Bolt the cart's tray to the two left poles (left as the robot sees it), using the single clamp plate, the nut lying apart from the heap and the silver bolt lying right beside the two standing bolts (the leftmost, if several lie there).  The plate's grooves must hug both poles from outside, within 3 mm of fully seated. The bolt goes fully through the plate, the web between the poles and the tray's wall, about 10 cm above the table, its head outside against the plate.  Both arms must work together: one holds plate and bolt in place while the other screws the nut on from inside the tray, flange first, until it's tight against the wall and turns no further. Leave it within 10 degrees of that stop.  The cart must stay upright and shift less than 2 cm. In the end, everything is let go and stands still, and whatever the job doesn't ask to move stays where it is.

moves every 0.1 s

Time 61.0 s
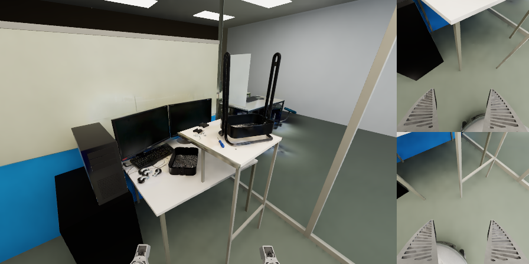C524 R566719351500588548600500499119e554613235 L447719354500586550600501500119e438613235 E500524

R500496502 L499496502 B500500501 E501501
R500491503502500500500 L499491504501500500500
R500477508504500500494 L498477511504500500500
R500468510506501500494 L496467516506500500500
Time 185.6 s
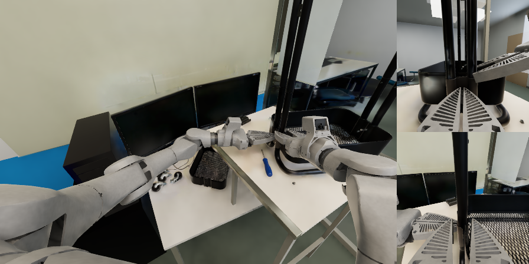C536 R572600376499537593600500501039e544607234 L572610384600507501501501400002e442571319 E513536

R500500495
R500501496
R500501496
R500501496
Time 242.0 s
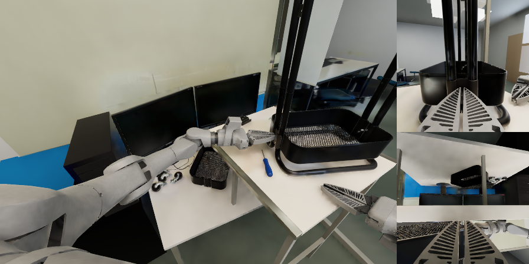C536 R599632335448521583415500447009e605584193 L572610385600507501501501400003e441571319 E513536

R501502500
R501502500
R500502501
R499502501
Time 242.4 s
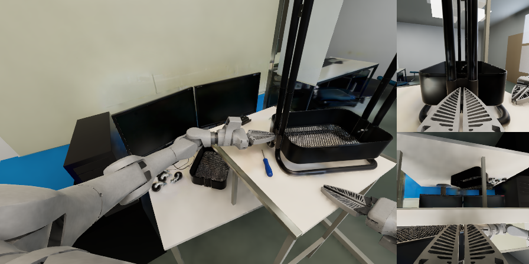C536 R599633334449522583415500447009e606583193 L572610385600507501501501400003e441571319 E513536

Re505497503
R500500501e506495503
hold
hold
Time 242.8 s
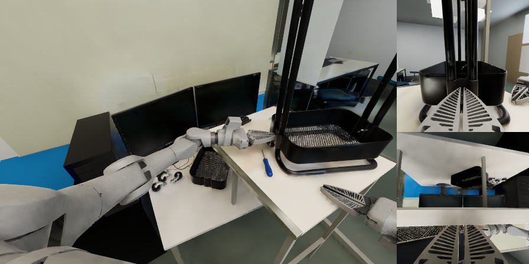C536 R599633335448521583415500447009e607583193 L572610385600507501501501400003e441571319 E513536

hold
hold
R500501500
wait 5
R500501501501500500506
R500501501501500500506
R500501500500500500505
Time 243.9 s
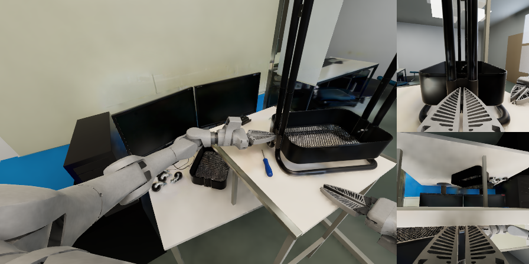C536 R599633335449520583415501447013e607583194 L572610385600507501501501400003e441571319 E513536

hold
hold
hold
R500501500500500500511
R500501500500500500511
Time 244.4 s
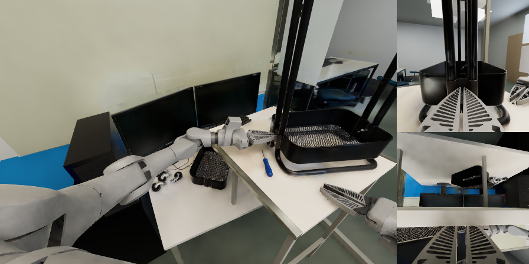C536 R599633335449520583415501447019e607583194 L572610385600507501501501400003e441571319 E513536

R499498500500499500507
R499495500
R500486500e509487495
R501479500e511482492
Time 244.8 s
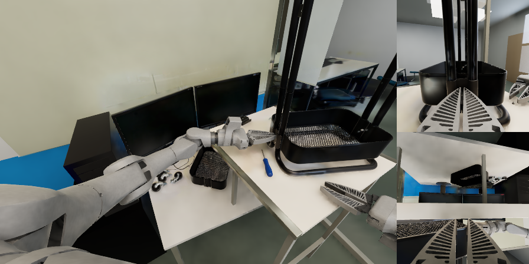C536 R599630335448520583415501447022e608581193 L572610385600507501501501400003e441571319 E513536

R500488499
R499498499
hold
R501498501
R501498501
R502498501
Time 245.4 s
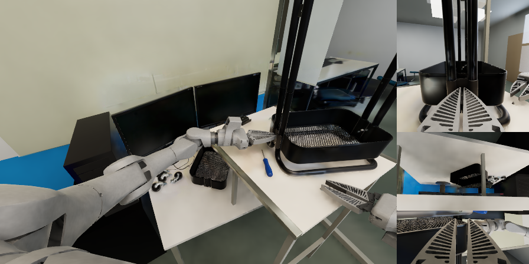C536 R598628334448521583416501446022e610578192 L572610385600507501501501400003e441571319 E513536

R502499501
hold
hold
R500499501498501502500
R500498501497502504500
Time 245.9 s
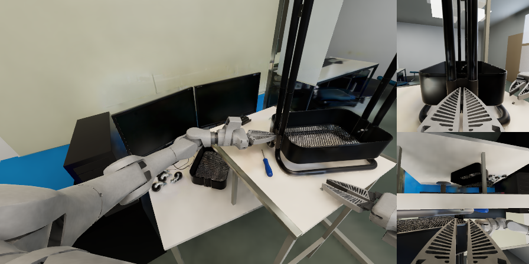C536 R599627335448521583415498448022e610578192 L572610385600507501501501400003e441571319 E513536

R499498499492503510500
R499498498488505515500
R497499497483505520500
R496499496480506524500
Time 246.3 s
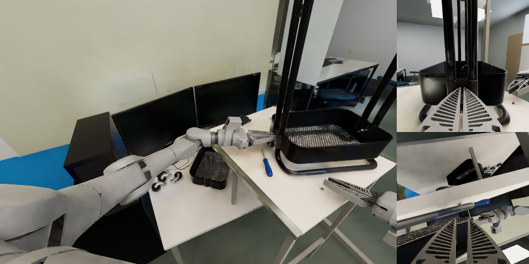C536 R600624335450522584415468458022e612574190 L572610385600507501501501400003e441571319 E513536

R496499495480507525500
R495500494479507526500
R496500495479507525500
R496500496480507525500
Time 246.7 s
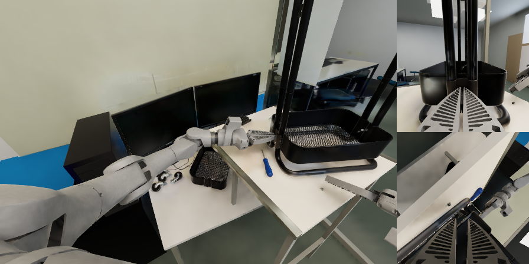C536 R600622335450526583432429482022e615569190 L572610385600507501501501400003e441571319 E513536

R496502496480508525500
R499503497480509524500
R499504498481509524500
R499504498481510523500
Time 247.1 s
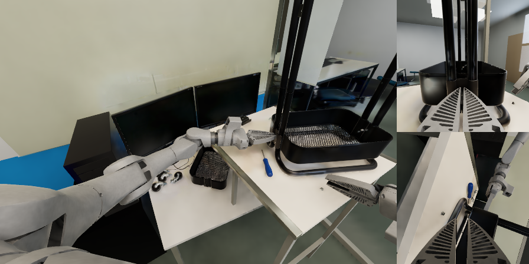C536 R599623334451530582463408512022e617567192 L572610385600507501501501400003e441571319 E513536

R499503499481510523500
R499502498481509524500
R499505497481509524500
R499506497481509523500e503495501
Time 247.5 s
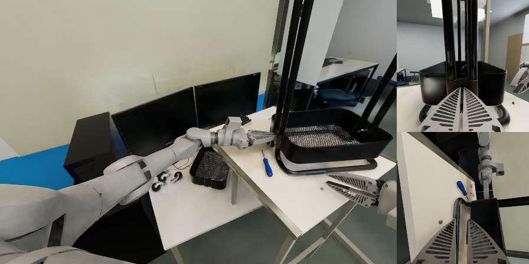C536 R599622334452534581502408540022e619565194 L572610385600507501501501400003e441571319 E513536

R499507496480510523500e501496499
R499505498481511524500
R500508498482511523500
R499512497481511523500
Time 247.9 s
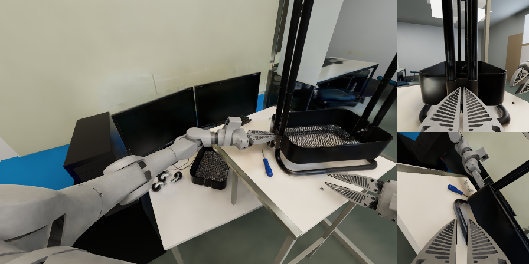C536 R598622334451537579540429558022e620562193 L572610385600507501501501400003e441571319 E513536

R499514497481512523500e497501494
R499513497481512523500e494505492
R500510499482513523500
R500508500482513523500
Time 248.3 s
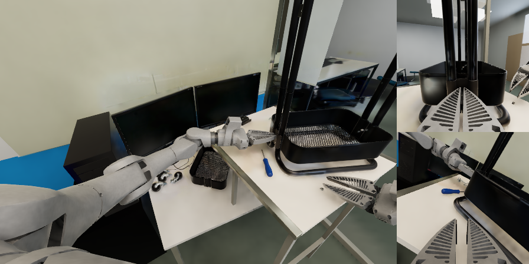C536 R598625334452540578570465562022e619562191 L572610385600507501501501400003e441571319 E513536

R500511498484512521500
R499514497485510518500
R499512497489507513500e496508499
R498510497493504509500e495510499
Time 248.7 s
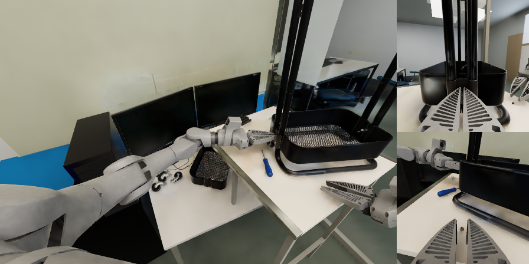C536 R597629333452542577583493556022e619563191 L572610385600507501501501400003e441571319 E513536

R500503501497503506500
R502502502498502503500
R502503501498502502500
R501503500
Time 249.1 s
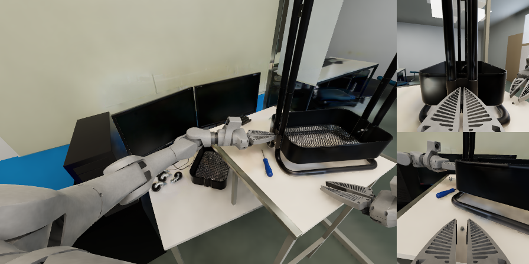C536 R598630333452542577584499554022e618564191 L572610385600507501501501400003e441571319 E513536

R500502500
hold
hold
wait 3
R500501500500504500500
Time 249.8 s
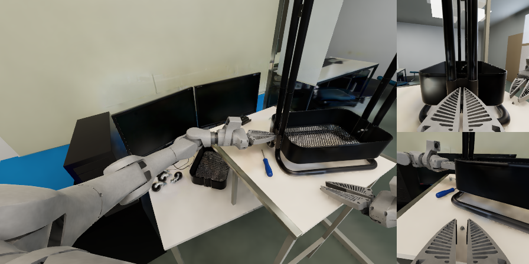C536 R598630334453542578585499552022e618564190 L572610385600507501501501400003e441571319 E513536

R500502501500507500500
R499504498499509500500
R499505498499511500500
R498505497499511500500
